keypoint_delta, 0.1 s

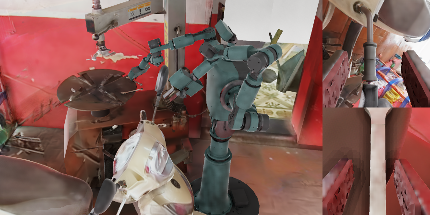R -198 1310 2285, -41 82 40, 70 -1 72, 27. L 35 894 1389, -71 70 -3, -63 -66 -40, 36. Camera 1334, 0 56 83, 100 0 0

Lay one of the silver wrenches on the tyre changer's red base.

R500507500503500503497500497 L500500500497497498503503502
